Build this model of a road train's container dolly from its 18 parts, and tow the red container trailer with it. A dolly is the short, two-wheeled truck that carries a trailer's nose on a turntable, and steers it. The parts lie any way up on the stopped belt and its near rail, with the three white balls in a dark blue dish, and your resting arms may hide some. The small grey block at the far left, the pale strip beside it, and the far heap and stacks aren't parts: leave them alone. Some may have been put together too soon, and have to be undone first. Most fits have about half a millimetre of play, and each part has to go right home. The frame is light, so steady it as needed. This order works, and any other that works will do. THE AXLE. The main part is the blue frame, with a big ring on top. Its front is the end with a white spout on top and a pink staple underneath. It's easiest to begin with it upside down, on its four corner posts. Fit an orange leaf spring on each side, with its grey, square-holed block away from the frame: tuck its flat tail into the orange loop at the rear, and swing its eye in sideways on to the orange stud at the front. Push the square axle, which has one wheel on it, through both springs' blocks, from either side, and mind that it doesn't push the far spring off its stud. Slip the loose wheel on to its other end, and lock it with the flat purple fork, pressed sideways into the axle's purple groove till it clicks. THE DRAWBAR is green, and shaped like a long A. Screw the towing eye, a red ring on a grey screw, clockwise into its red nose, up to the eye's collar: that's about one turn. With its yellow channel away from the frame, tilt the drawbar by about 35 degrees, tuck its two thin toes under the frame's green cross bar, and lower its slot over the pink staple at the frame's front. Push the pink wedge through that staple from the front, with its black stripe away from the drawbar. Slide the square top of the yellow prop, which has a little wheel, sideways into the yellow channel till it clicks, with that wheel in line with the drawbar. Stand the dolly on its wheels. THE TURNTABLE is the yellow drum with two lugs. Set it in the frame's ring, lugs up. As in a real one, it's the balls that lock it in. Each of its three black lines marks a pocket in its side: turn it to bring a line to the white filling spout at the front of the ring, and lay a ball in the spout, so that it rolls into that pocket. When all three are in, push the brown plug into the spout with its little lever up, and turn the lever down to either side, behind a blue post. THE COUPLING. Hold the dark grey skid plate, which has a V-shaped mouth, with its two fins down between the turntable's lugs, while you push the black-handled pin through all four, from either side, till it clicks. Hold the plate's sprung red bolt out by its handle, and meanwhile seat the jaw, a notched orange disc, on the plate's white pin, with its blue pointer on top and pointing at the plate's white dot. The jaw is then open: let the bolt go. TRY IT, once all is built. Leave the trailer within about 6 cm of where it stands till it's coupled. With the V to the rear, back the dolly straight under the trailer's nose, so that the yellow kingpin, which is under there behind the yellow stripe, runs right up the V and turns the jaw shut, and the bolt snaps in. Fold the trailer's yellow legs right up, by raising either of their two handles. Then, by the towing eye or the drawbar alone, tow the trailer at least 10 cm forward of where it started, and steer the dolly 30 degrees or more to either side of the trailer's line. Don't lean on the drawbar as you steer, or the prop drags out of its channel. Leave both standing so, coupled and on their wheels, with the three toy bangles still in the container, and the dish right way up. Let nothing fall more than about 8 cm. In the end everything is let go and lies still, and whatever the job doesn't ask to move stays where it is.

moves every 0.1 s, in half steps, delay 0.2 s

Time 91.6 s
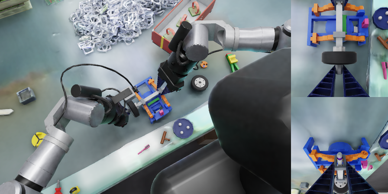C569 R515712335470594482554501416026e602631338 L484713316543586527555498417017e435634238

L510500507
L508500506
L508500506
L508500506
L510500507499500502490
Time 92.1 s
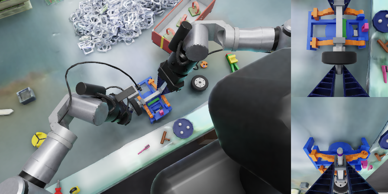C569 R515712335470594482554501416026e602631338 L487713318543586527555498417017e436635240

L510500507
L510500507
L510502507
L500500500
R496498496 L500500500
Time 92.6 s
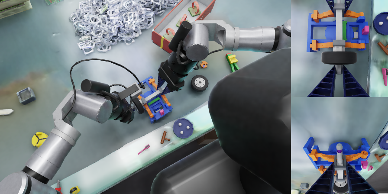C569 R516713336471594483554501416026e602631338 L489713319542587527555499417017e437635242

R496498496
R497498496
R496498498
R496498498500500500518
R497498496500500500518
R498500499500500500515
